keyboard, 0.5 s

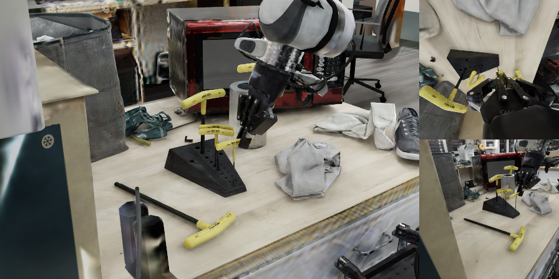R 69 413 945, -35 93 -8, 35 5 -93, 12. Camera 533, 0 40 92, 100 0 0

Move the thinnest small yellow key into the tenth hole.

> d3 f7 s5 i3 j2 x12
